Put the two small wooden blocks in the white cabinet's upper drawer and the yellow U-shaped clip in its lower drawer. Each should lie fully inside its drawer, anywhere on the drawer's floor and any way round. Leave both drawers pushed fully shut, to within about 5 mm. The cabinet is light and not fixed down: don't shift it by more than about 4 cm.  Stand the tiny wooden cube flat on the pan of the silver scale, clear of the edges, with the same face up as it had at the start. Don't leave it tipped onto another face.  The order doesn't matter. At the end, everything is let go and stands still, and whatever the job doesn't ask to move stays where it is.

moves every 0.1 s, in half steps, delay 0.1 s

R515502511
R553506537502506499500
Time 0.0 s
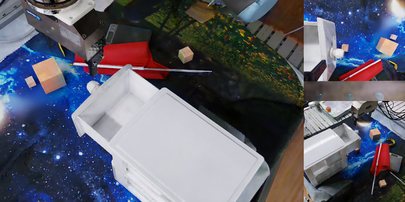C561 R466633347498600492580497440108

R601516573502510499500
R642528602502514499500
R660540616502516499500
R641540604502514499500
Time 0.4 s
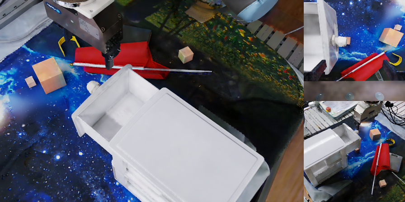C561 R476635354498600493578497438108

R602532575502510499500
R563522547502506499500
R533512524
R515506511
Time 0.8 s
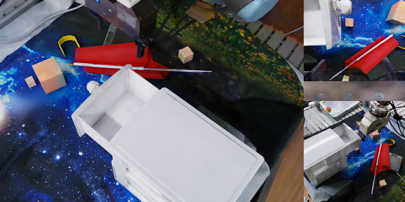C561 R490639364499600494575497434108

R508502505
R503500503
hold
hold
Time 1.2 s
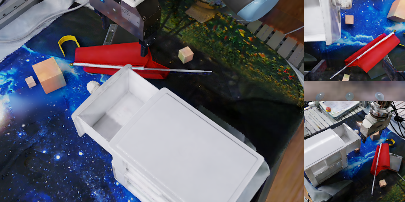C561 R491640365499600494575497434108

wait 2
R508506503500502500500
R534526517500508500500
R573558538502516499500
R612592564504524499500
R647628587506530498500
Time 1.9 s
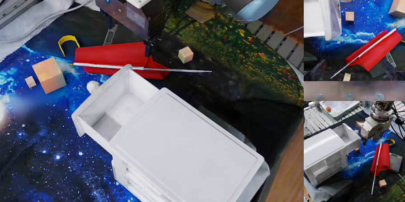C561 R495643368499600495573497431108

R669656606507536497500
R634628588506528498500
R637638593506530498500
R628640592506528498500
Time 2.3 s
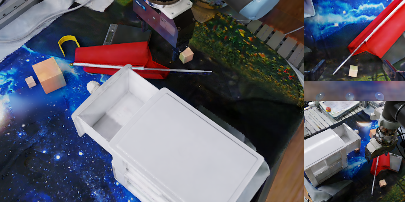C561 R513658379499600498563499422108

R620638589504528499500
R597616574504522499500
R565582552502516499500
R538550532502510499500
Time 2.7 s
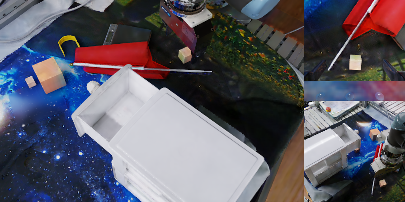C561 R527674389500600500554500416108

R519526516
R509512507
R503506503
hold
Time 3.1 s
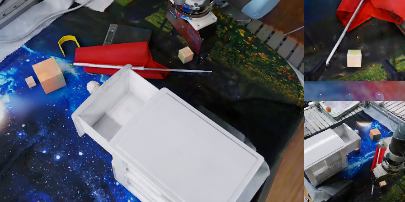C561 R531678392500600500551500414108

hold
hold
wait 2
R499506498500498500460
R500514500500498500460
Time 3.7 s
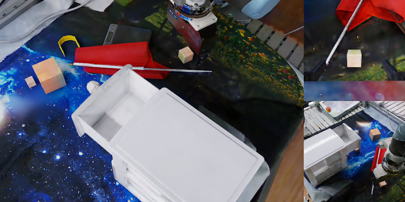C561 R531679392500600500551500414103

R500522500500498500460
R500528500500498500477
R502532499500500500489
R502534499
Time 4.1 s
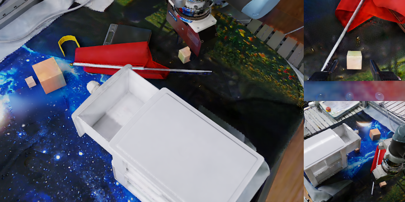C561 R531681392500600500552500414057

R502532499
R502528499
R500520500500500500463
R500514500500500500463
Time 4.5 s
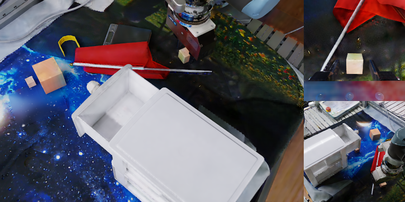C561 R531685392500600500552500414050

R500508500500500500474
R501504502500500500490
R503502501502500499490
R503502503502500499490
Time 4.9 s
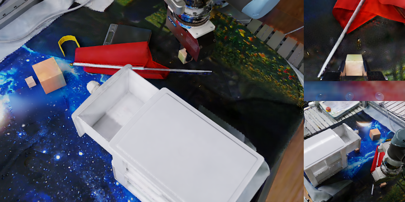C561 R531685391499600500552500414029

R503492503
R503480503
R503470503
R500460500
R497458503500506500490
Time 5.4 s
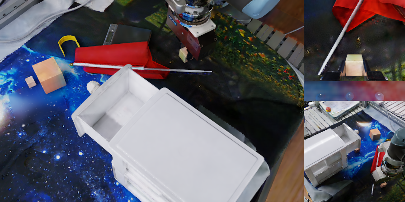C561 R531684392500600500552500414030

R495458508500512500490
R495468508500512500490
R496478506500510500490
R497486503500506500490
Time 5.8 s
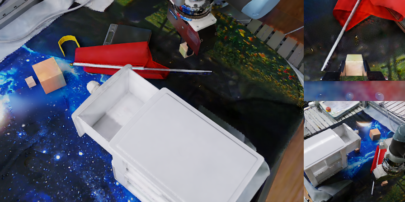C561 R531679393500600501549500413029

R499492503
R498496501
hold
hold
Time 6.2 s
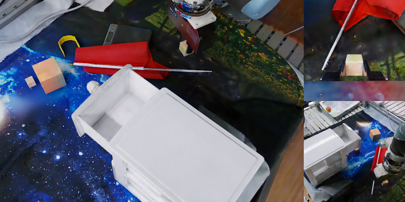C561 R531678393500600501547500412030

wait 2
R496492495498502501490
R483468479500506500490
R464432452500514500490
R444394421500524500490
R423360390500532500490
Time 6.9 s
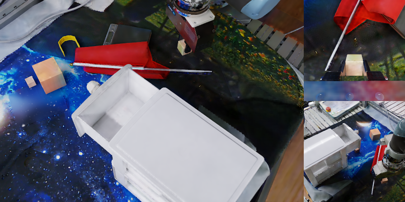C561 R528674391500600500544500410029

R407336360500538500490
R397324338500544500490
R419364368500534500490
R418368358500536500490
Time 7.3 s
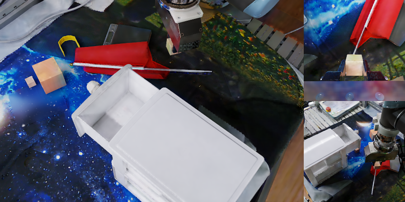C561 R518656376500600500531500405029

R420376353500538500490
R418380343500540500490
R423390345499538498490
R436410362499534498490
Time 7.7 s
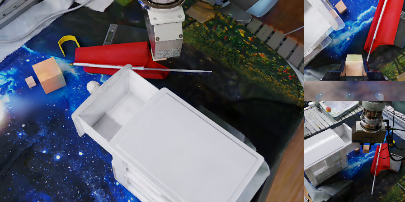C561 R508640358499600500515500401029

R454434391499526498490
R472460427500516500490
R485478456500510500490
R493490477
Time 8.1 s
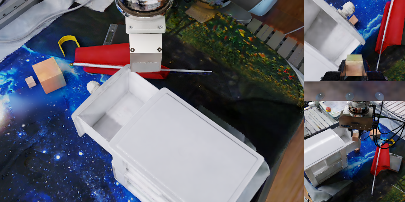C561 R501630344500600500503500400030

R498498488
R500500494
hold
hold
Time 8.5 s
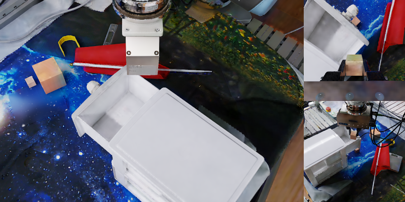C561 R501629342500600500501500400030

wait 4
R495506493500508500490
R492514484500516500490
R487520477500526500490
R484524470500532500490
R483526468500536500490
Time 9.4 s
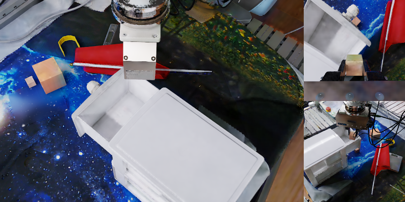C561 R500631341500600500496500400030

R483528468500540500490
R483530468500542500490
R484532470500542500490
R487534471500544500490
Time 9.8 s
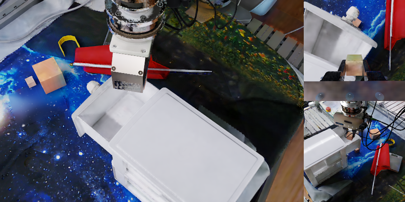C561 R498634337500600500480500402030

R487536473500546500490
R489540476500546500490
R490542480500548500490
R492546484500548500490
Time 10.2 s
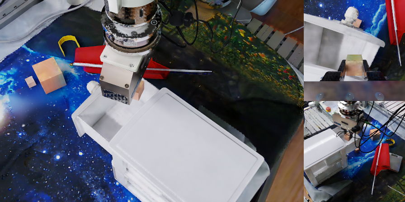C561 R496639334500600500462500408030

R495546487500550500490
R496548491500544500490
R497548493500540500490
R499548496500528500490
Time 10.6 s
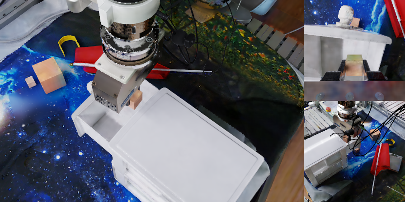C561 R496644332500600500444500417030

R499548498500518500490
R500548500500510500490
R502548499
R502548499
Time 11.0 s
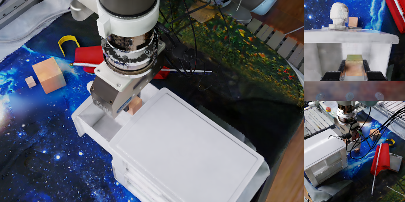C561 R495650332500600501437500422030

R502550499
R500544500
R500538500
R500528500500500500514
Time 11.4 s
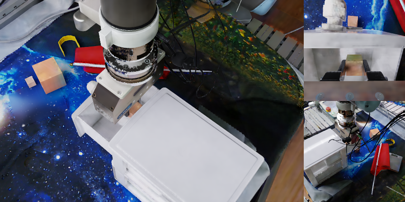C561 R496655332500600501436500423030

R500518500500500500512
R500510500500500500509
R500506500
hold
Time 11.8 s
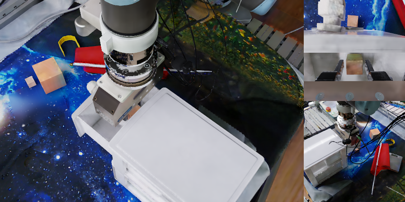C561 R496658332500600501436500423040

hold
R500490500
R500478500
R500468500
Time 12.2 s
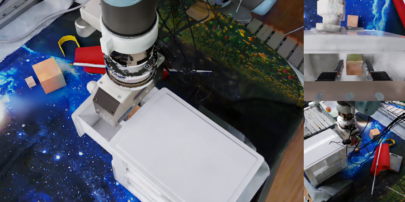C561 R496658332500600501436500423040

R500458500
R500452500
R500450500
R500448500
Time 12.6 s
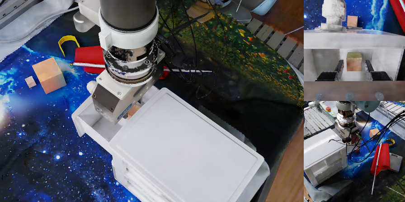C561 R496654332500600501436501423040

R500448500
R498448501495502498500
R498448501493502494500
R497448503490502491500
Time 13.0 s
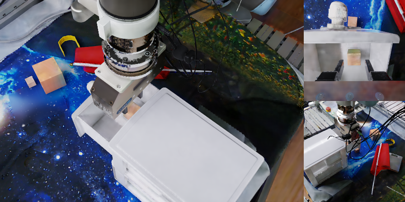C561 R496649332500600501436501423040

R495450504489502489500
R494450507489502489500
R494450507490502491500
R493450509490502491514
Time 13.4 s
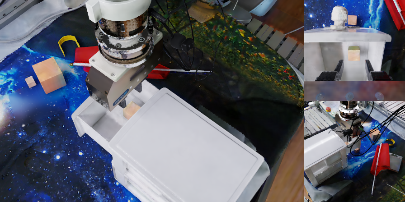C561 R495644332505600497436500423040

R493450509493502492514
R495460508493502494510
R496470506
R497480503
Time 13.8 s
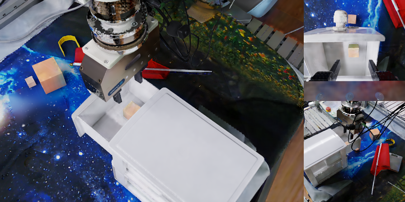C561 R495639333508599494435500424053

R498486501
R498490501
R500492500
R500496500
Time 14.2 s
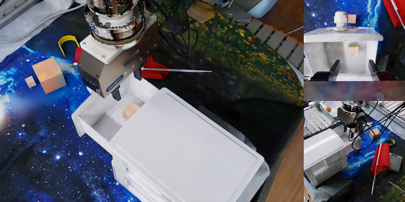C561 R494637333509599493435500424054

hold
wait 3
R478504515
R423508555
R356516611
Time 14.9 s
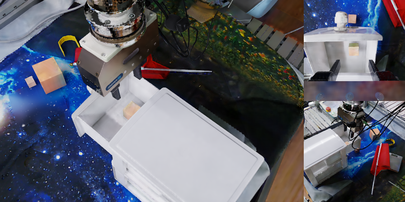C561 R493636334509599492435500424054

R307520666
R338518646
R342518662
R376516640
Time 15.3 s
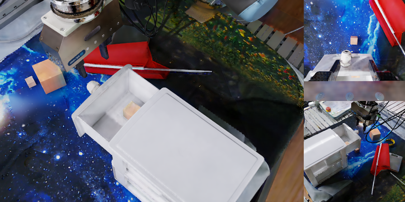C561 R477638347508599492435499424054

R414512604
R445508568
R472506539
R486504520
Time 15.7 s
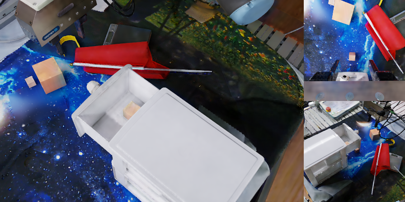C561 R462639362508599492435499424054

R495502510
R498502505
hold
hold
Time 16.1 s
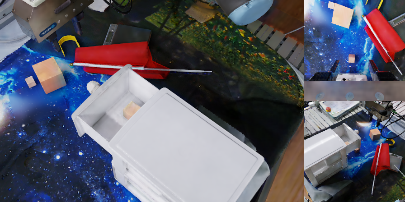C561 R461640364508599492435500424054

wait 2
R507526484497500497500
R524588452488502485500
R552662413474504471500
R585722386463508459500
R574688403469508465500
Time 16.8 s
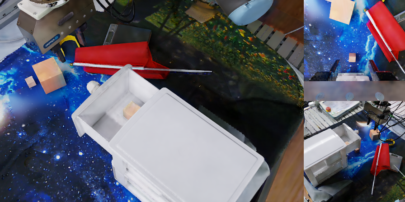C561 R464649359514598488434500425054

R587686409467508464500
R578646429473508470500
R560604449481506477500
R539564468488504485500
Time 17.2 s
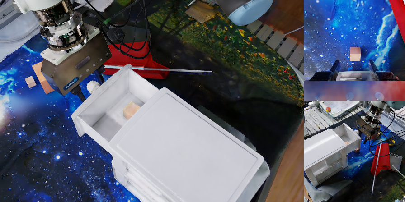C561 R474671348528593474432500427054

R521534483493502492500
R510516492
R505508496
R501504497
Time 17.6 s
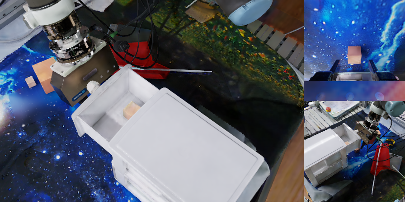C561 R477677345532590470431500428054

hold
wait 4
R503508497
R506518493
R509526490
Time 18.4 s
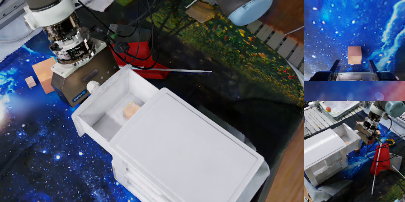C561 R477678345532590470431500428054

R513534489
R515536488
R515536488
R513528491
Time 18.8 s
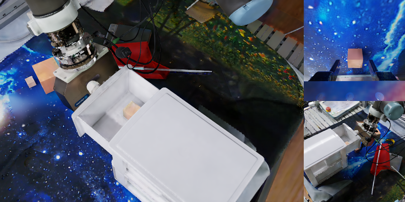C561 R478681344532590470431500428054

R512524491
R510520492
R507516495500500500465
R505510496500500500465
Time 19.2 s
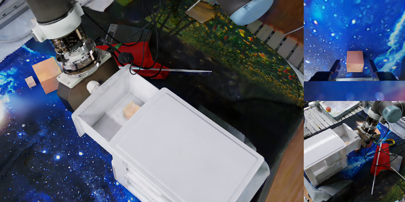C561 R480685343532590470431500428049

R504506499500500500475
R504504499500500500490
R504504499500500500490
R504504499500500500490
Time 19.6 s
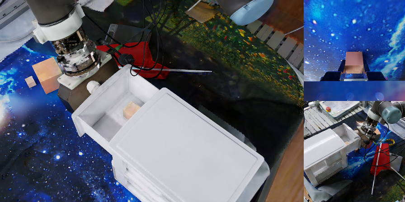C561 R480685342531590469431500428030

R501494504
R498486507
R495478510
R492468512
R485462512
R485460512
R483462513
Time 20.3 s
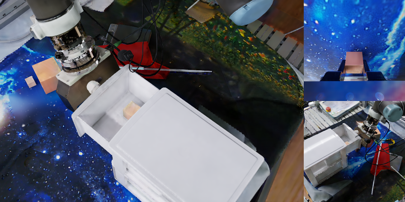C561 R479682344532590470431500428030

R483462513
R487472509
R490480508
R493486505
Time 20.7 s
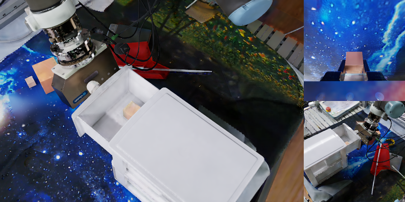C561 R477679345532590470431500428030

R497492503
R498494501
R498494501
R498496501
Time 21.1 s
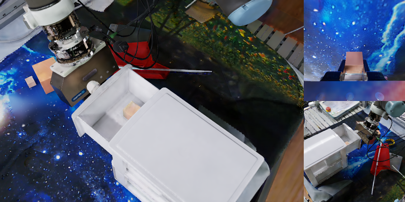C561 R477678345532590470431500428030

hold
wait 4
R487480505503500503490
R459426522513496512490
R428352547525492525490
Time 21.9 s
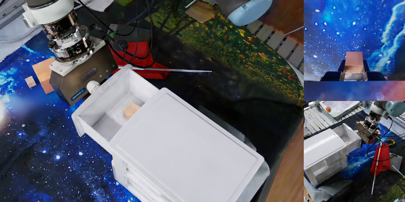C561 R476676346531590470431500428030

R411280575533490536490
R427308567529492532490
R438290578530492533490
R456322569523494527490
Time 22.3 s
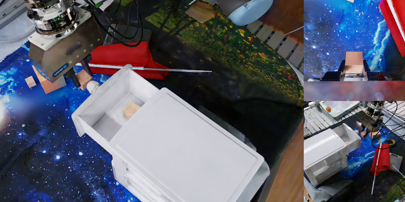C561 R467656352521596481434500425030

R471368552516496520490
R483414534511498513490
R492452518507498506490
R498476507
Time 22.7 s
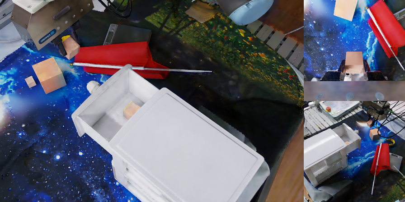C561 R462639359512599489435500424030

R501490502
R500496500
hold
hold
